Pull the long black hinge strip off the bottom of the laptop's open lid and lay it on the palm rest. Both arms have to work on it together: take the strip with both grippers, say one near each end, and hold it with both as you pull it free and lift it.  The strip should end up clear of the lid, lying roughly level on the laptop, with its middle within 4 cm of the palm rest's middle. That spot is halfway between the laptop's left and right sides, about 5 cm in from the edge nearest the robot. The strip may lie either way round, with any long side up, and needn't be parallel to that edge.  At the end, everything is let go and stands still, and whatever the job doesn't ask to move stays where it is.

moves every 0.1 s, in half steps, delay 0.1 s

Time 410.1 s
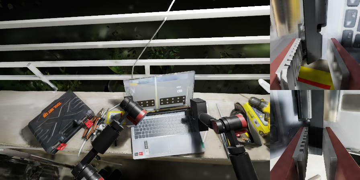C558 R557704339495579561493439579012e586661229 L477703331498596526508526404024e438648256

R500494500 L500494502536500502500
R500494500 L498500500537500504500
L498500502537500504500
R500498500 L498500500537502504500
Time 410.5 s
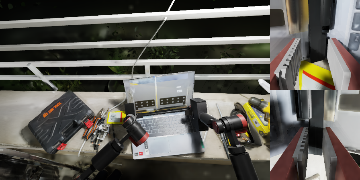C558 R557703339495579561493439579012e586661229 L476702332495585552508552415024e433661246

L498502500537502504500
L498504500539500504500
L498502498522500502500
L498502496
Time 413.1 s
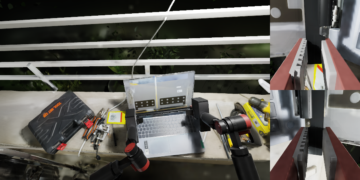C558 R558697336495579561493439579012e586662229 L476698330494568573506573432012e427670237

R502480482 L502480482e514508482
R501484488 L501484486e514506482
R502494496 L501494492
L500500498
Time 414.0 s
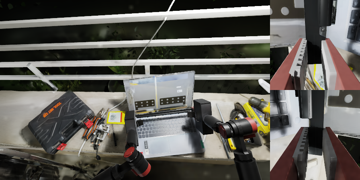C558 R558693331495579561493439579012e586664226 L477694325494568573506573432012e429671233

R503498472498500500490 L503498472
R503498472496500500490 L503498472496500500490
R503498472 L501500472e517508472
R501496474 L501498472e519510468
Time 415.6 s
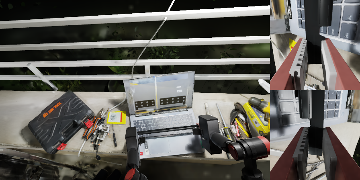C558 R560694310495584553493446584012e587670217 L478695303494574567507567426012e436676218

R503510474496502500490 L503510472494500501490
R501508476496500500490 L503510474494500501490
R502508478 L502508478
R502508480496500500490 L500506480498500498490e511502469
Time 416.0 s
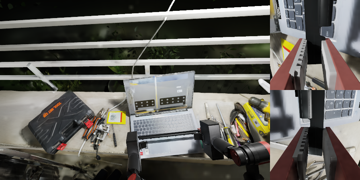C558 R561696304496586551493449586012e588672214 L479696298494577564506564424012e439677212

R502506484 L500506484e515500468
R501506488 L501510486496500500490
R501510488498502498490 L501512488
R501510488 L501510488
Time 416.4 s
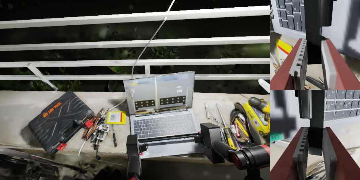C558 R561697300496587549493451587012e588673212 L479698294494578562507563422012e441677207

R501510490498500500490 L501508490498500500490e510500477
R501510490 L501508492e514498476
R501508492498500500490 L501508490
R501506492 L501508492498500498490
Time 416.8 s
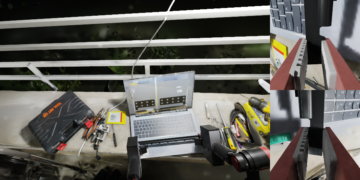C558 R561699298496588548493452587012e588674211 L479700292494579562507562422012e441677203

R501506494 L499508494
R501506494498500500490 L501506494
R501506494 L501504494e510496485
R502504496 L499504494498500500490e512496485
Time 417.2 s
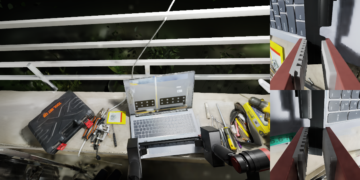C558 R561700297496588547493453588012e588674210 L480701291495579561507561421012e441677202

R502504496 L499506494
R500504496 L500504498
R500504498 L500504498
R500504498 L502504496
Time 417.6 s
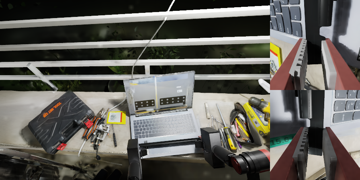C558 R561701296496588547493453588012e589675209 L480702290495580560507561421012e442677200

R500506498 L500506496
R502506498 L500506498
R502506498 L500506498e507498489
R500506498 L500506498e507498487
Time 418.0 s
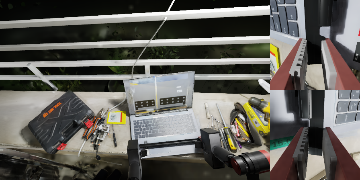C558 R561702296496588547493453588012e589675208 L480703290495580560507561421012e442677199

R500506496 L500506496
R502504498 L500506498
hold
hold
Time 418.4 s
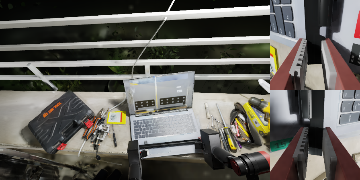C558 R561703295496588547493453588012e589676207 L480704289495580560507561421012e443677197

hold
hold
R500500500498502500514 L500500500500500500514
R500500500498502500508 L500500500500500500508
hold
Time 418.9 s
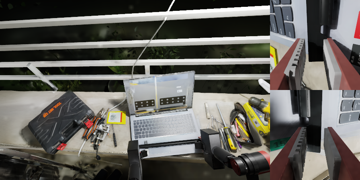C558 R561703295496588547493453588019e589676207 L480704289495580560507561421019e443677197

hold
hold
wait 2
R499490494 L501488494
R501480486 L501478488
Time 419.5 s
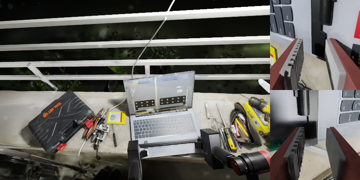C558 R561703295496589546493454588020e589676207 L480704289495580560506561421020e443677197

R500476484 L500476484
R501480488 L501480486
R501480490500500500510 L503480488500500500510
R501476490500500500510 L503476490500500500510
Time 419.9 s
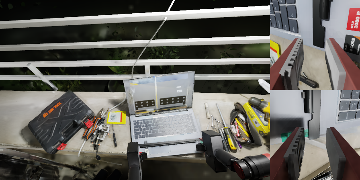C558 R561698292496589546493454588025e589675208 L480699286494580560506561421025e444676197

R501484494500500500505e500498504 L501486494500500500505e504498504
R501486494 L499486494
R501490494e500498502 L499488494e499500510
R501484494 L501486494
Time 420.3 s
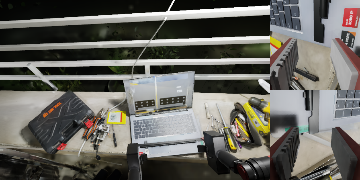C558 R562695291496589546493454588030e588675209 L480696284494580560506560421030e445676197

R500488496e498498504 L500488496e497500514
R499484494 L501486494
R499490494e500498502 L500488496e499500512
R501484494 L501484494
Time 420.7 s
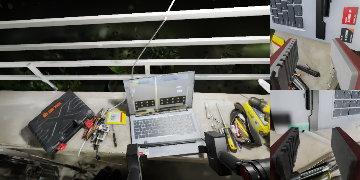C558 R562692289496589546493454588030e588674210 L480693283494580560506560421030e445676199

R502488496e498498504 L502488496e501500512
R500488496 L501488494
R500492496 L500492496
hold
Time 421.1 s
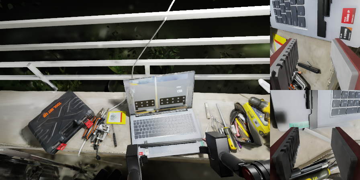C558 R562690288496589546493454588030e588674211 L480691282494580560506560420030e445676201

hold
hold
hold
hold
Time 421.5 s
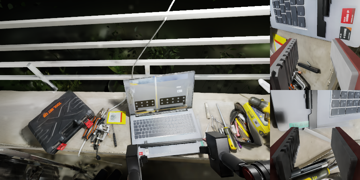C558 R562690288496589546493454588030e588674211 L480691282494580560506560420030e445676201

hold
hold
hold
hold
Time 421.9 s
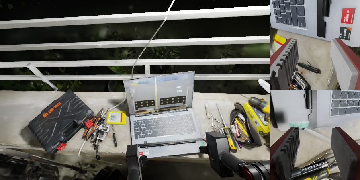C558 R562690288496589546493454588030e588674211 L480691282494580560506560420030e445676201

hold
hold
hold
hold
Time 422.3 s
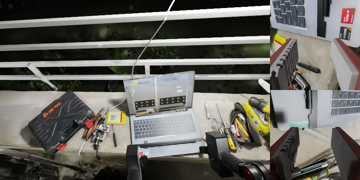C558 R562690288496589546493454588030e588674211 L480691282494580560506560420030e445676201

done
